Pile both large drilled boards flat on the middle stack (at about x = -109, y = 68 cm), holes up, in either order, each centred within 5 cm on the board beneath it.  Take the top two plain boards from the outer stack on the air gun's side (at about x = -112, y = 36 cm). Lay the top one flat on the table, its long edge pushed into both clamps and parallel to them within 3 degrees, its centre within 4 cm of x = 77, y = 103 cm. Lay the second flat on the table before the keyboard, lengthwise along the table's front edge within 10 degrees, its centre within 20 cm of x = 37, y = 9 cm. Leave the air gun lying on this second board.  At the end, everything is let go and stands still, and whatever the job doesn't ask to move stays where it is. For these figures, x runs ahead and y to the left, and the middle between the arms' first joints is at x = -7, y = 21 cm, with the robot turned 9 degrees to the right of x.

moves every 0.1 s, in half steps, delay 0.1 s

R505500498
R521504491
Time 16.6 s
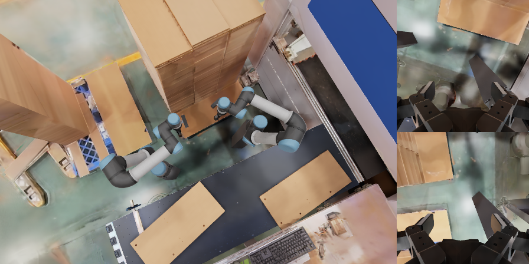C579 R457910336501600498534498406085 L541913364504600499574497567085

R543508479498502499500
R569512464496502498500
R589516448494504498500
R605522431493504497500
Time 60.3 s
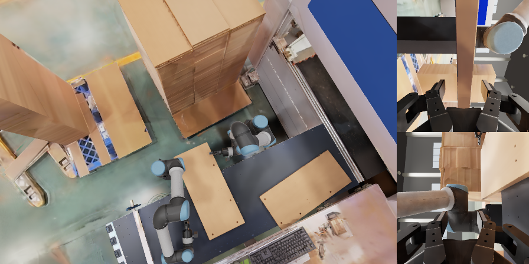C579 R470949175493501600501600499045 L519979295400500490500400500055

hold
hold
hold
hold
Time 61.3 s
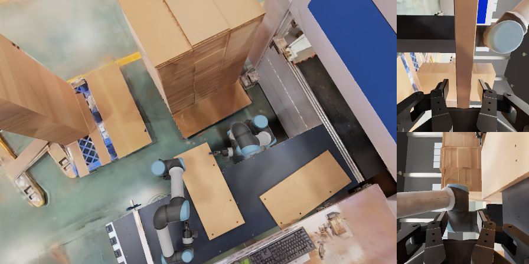C579 R470949175493500600500600500045 L518979295400500492500400500045

L494496498
L496498498
L496498498
L494498500
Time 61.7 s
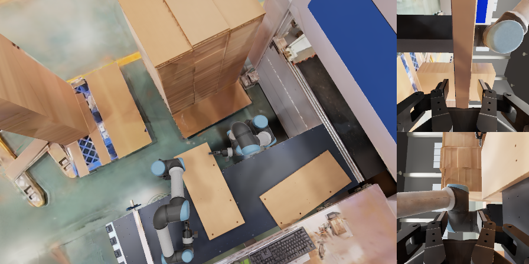C579 R470949175493500600500600500045 L517978295400500492500400500045

L494496500
L496498500
L498498499500500500460
L498500499500500500460
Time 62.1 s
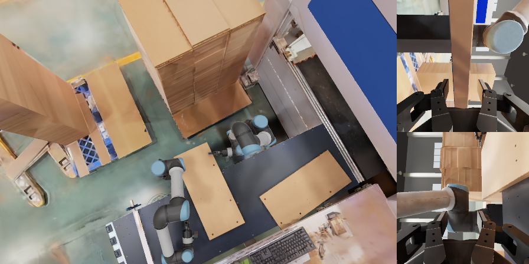C579 R470949175493500600500600500045 L517978295400500492500400500045

L498500499500500500460
L498500499500500500474
L498498499500500500483
L498498499500500500482
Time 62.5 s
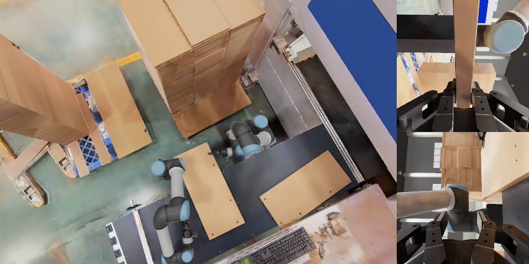C579 R470949175493500600500600500045 L517978295400500492500400500017

L498496499499500502483
L498496499
hold
hold
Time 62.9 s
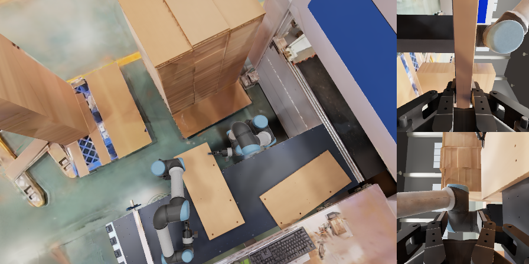C579 R470949175493500600500600500045 L517978295400500492500400500017

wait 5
L499498508
L498500516
L495500526500498500490
L496500531
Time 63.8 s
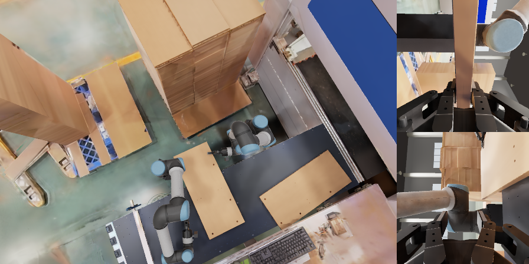C579 R470949175493500600500600500045 L516978297400499492501400500017

L496502535
L496502535
L496504535
L500504526
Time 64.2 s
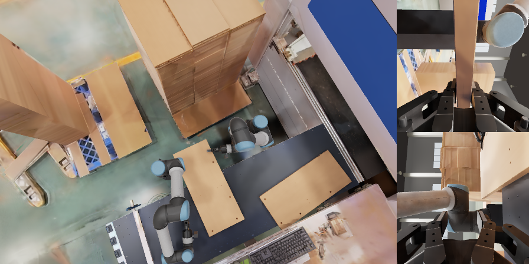C579 R470949175493500600500600500045 L515978302400499491501400500018

R506502500498498499500 L499510523497498497490
R513504499496498498500 L498514525495498496490
R518506499494496498500 L496520531493498495490
R520506498494496498500 L498520530495498496490
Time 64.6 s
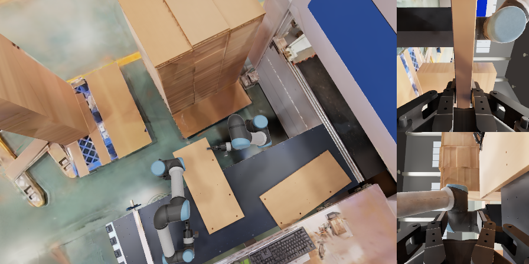C579 R472949175492501600501600499045 L514979307401500490500400502018

R520508500492496499500 L500524530493498495490
R520508500492498499500 L501526533493498495490
R515506500494498498500 L502526527494498493490
R517502501494498498500 L502524527496498494490
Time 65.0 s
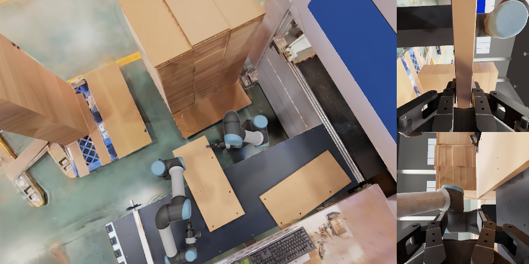C579 R475950174490505599502600495045 L513981312401500488500400505018

R519504501494496498500 L502524527496498494490
R521504502494496498500 L501526533494500493490
R521504502494496498500 L502526531494500493490
R520504504494498498500 L502526531494498493490
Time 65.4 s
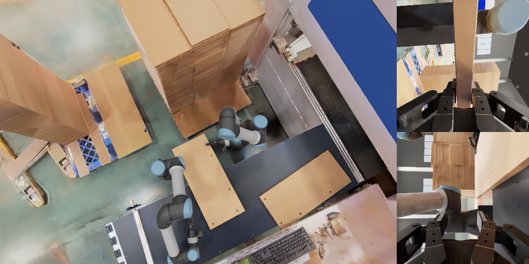C579 R478951175488508599503600492045 L512983316401500486499400508018

R520506504492498499500 L502528531494498493490
R516504502494498498500 L502524527494498493490
R516502502494498498500 L503524523494500493490
R517502505494498498500 L503524525496498494490
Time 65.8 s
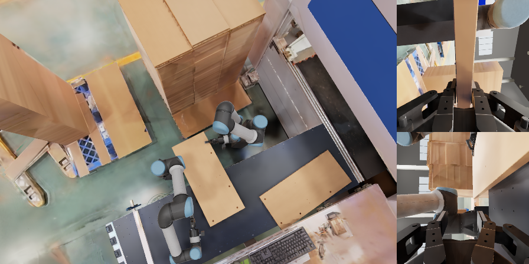C579 R482953175487512598504599489045 L511986322401501485497401510018

R521504507494498500500 L502528527494498493490
R521504507494498498500 L501528529494498493490
R519502506494498498500 L500526526493498495490
R519502506494498498500 L500526526493498495490
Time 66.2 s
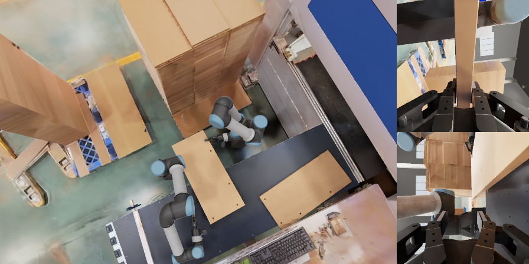C579 R485954176486514598505599486045 L510989327401502483496401513018

R517502505494498500500 L500522520493498495490
R517502507494498498500 L500524520494498493490
R517502507494498498500 L500524522495498496490
R518502508494498498500 L500526526493498495490
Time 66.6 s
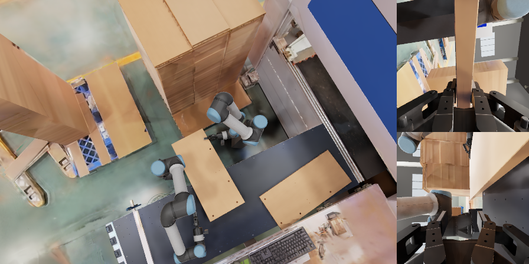C579 R488955177484517597507598484045 L509992331402503482494401515018

R518502508494498498500 L500526526493498495490
R518500508494498498500 L498526525493498495490
R520500510494498498500 L499526523493498495490
R517500507 L499522517493498495490
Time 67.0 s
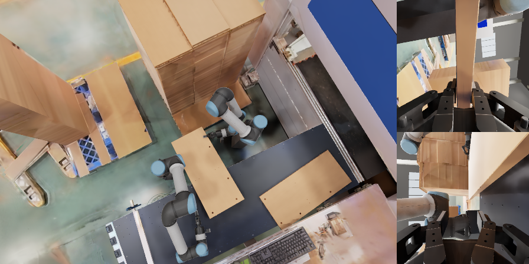C579 R491956179483519597508598482045 L508995336402503480493402517017

R517500507496498500500 L499522517495498496490
R517500507494498500500 L499524519495498496490
R520504510494496498500 L499528523493498495490
R518504510494498498500 L498526521493498495490
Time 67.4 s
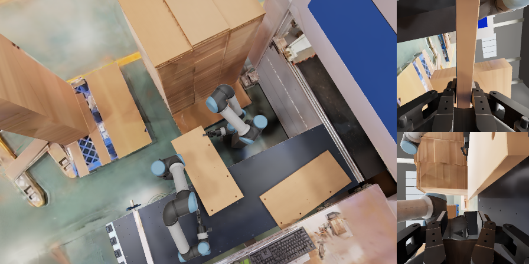C579 R494957180482522596508597479045 L507998340402504479492402519017

R518502510 L498526521493498495490
R518502510496498498500 L498526521493498495490
R516502509 L499524517493500495490
R516502509494498498500 L500524515494498498490
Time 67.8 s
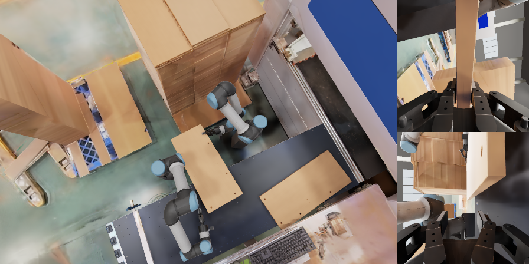C579 R497958182481524595510597478045 L505999345403504478491403521017

R516502509 L500524515494498498490
R518504510494498498500 L499528519493498497490
R518504510 L499526519493498495490
R518504510496498498500 L499526519493498495490
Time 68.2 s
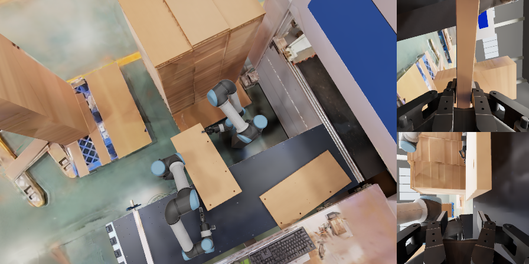C579 R500959183480526594511596476045 L504999349403504477490403523018

R517502511496498498500 L499524517495498496490
R515504511 L498522514494498498490
R510502506 L500516506
R508500506496500500500 L500516504494498498490
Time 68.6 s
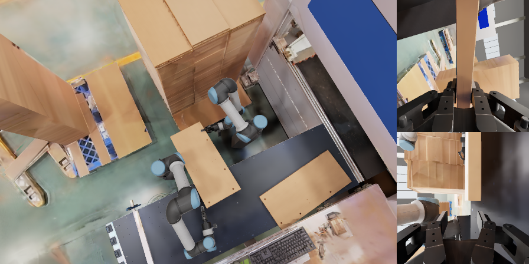C579 R503960185479528594512596474045 L503999353403504476489404525018

R508500506 L503516503495500496490
R510502506 L502518505495500496490
R508500506 L502516505
R508502506498498499500 L500516504494498498490
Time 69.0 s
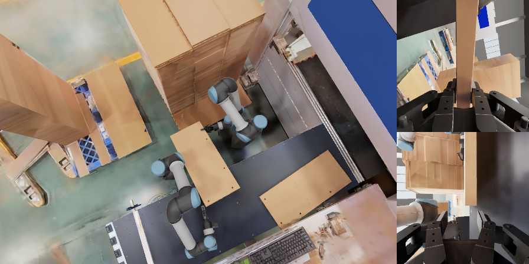C579 R504961186479529593512596473045 L502999355403505476489404526018

R508502506 L503516503
R508500506 L504514502
R507500503 L504512502
R506502502498500499500 L502512501
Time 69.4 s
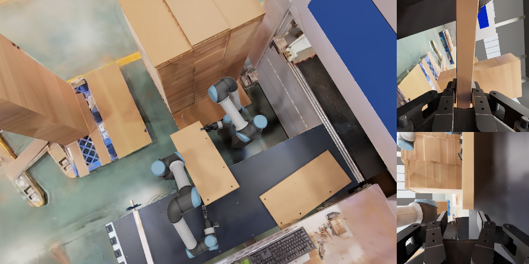C579 R506961187478530593512595472045 L502999357403504475489404527018

R506502502 L503512499
R505502504 L503512497
R505498504 L505510498495498496490
R503500503498500499500 L503510497
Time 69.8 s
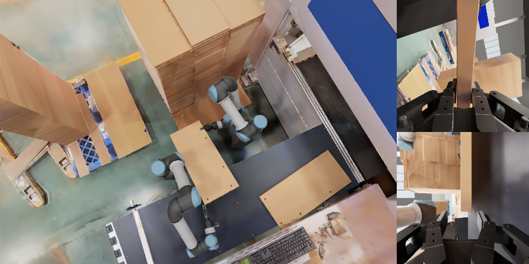C579 R507961187478530593512595472045 L501999358403504475489404527018

R504500502 L503508499
R504498502 L503506499
R506496502 L503506497
R503498503 L504508495
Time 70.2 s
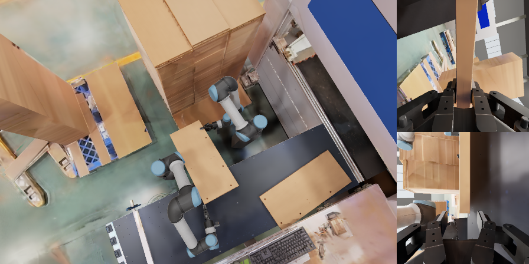C579 R507962188478531593512595472045 L501999359403505475488405528018

R503498503498498499500 L504508495
R503498503 L503508497
R504498502 L503508497
R504498502 L503508497
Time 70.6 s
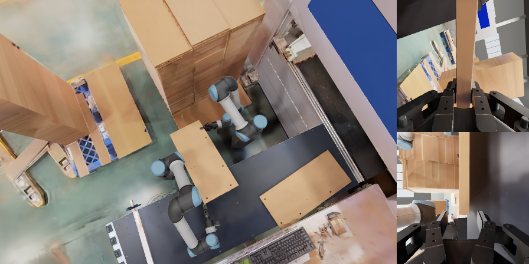C579 R508962188478531592513595471045 L501999359403505475488405528018

R504498502 L505508498
R504498502 L504508500496498498490
L503508497
L505506493
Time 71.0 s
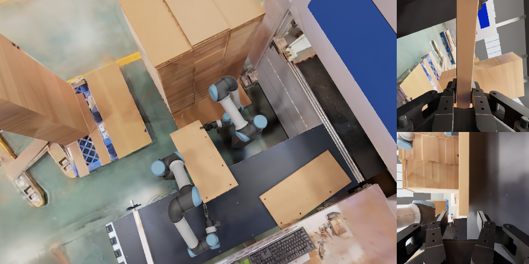C579 R508962188478531592513595471045 L501999360403505474488405528018

L506504492
L506504492
L506504492
L505502493
L503502493
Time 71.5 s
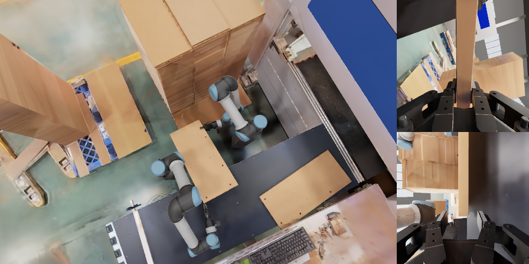C579 R508962188478531592513595471045 L501999360404505474487405529018

L503502493
L502502494
L504502495
L502502494
R501504513499504497500 L502500494
R501506524499506497500 L502500494
R499508532499508497500 L502500496
R498508530501506498500 L502500496
R498506525501506498500 L502500496
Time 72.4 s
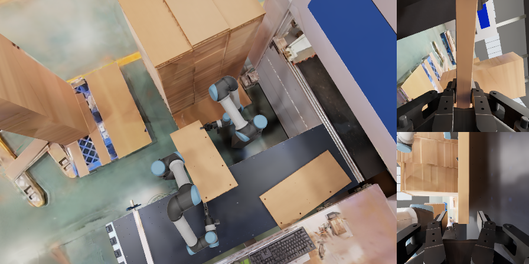C579 R508963192481532593513594470045 L501999360404505474487405529018

R501506522501506498500 L502500496
R506504522501506498500
R508504523501506498500
R507504520501506498500
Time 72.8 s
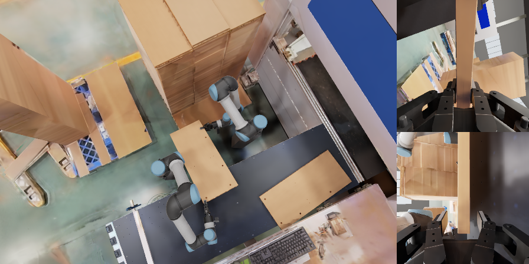C579 R509964197485532594513594470045 L501999360404505474487405529018

R506504518501506498500
R506504518
R505502513501504498500
R506502511
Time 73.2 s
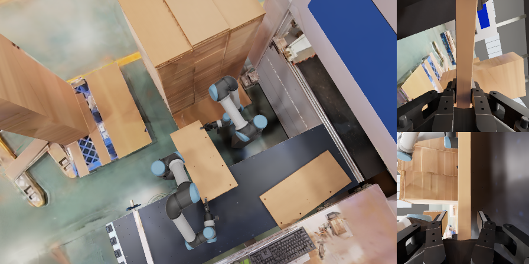C579 R510965200488531594513594470045 L501999360404505474487405529018

R507502509
R507502509
R508502508
R506502507
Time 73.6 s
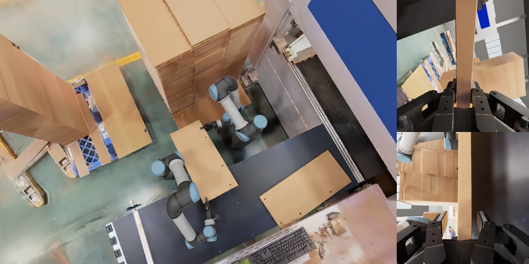C579 R512965202489531594513594470045 L501999360404505474487405529018

R506502507
R506502507
R506500507
R504500506
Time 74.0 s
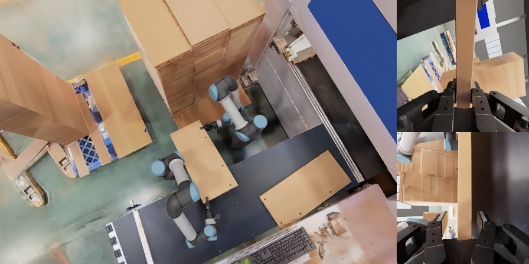C579 R513965203489532594513594470045 L501999360404505474487405529018

R503500503
R503502503
R505502504
R505502504
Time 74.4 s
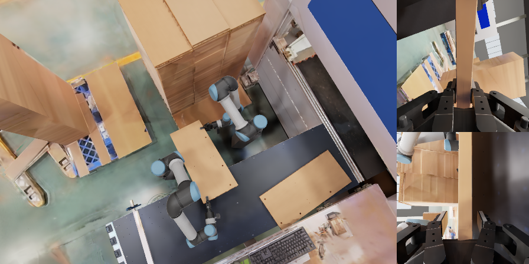C579 R513965204489532594513594470045 L501999360404505474487405529018

R505502504
R503502503
R503502503
R503502503
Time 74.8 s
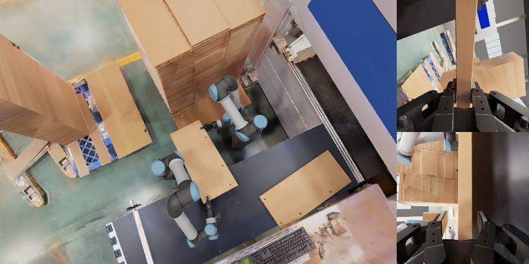C579 R514965205490532594514594470045 L501999360404505474487405529018

R503502503
R504502506502502501500
R503502503
R501502503500502500460
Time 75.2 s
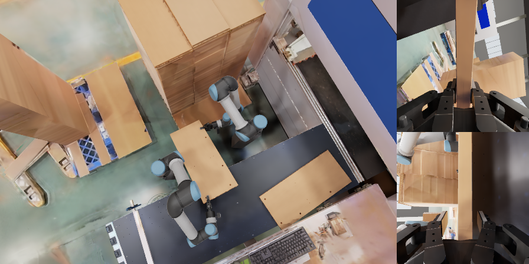C579 R515966206490531594513594470045 L501999360404505474487405529018

R500502500500500500460
R499502502500500500460
R498500499502500501471
R497500501502500501483
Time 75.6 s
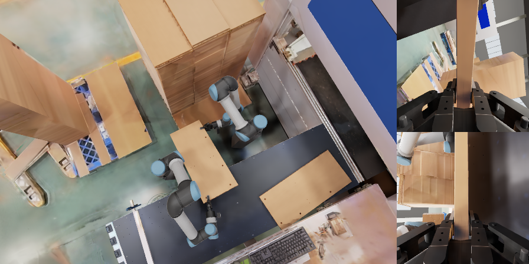C579 R515966206490532594513594470018 L501999360404505474487405529018

R497500501502500501482 L502500496
R499500502502500501482
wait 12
R498494504 L501494498
R498490504 L500488500
R500476511 L499472508500502500490
R504466517 L498460514501504498490
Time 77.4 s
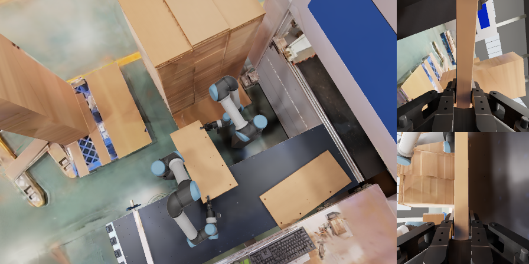C579 R515965206490532594513594470018 L501999360404505474487405529018

R507464520504498502490 L499458517
R509474519 L499464517502502501490
R509480519 L499470517
R511480520503498503490 L499470519504500502490
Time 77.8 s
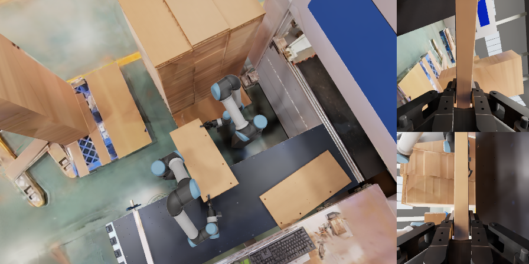C579 R516960208489531595513595471018 L501999363403506476487405529017

R510478522 L499472519
R510478522 L499470519
R509480519504498502490 L499470519
R508482516 L499474517502500501490
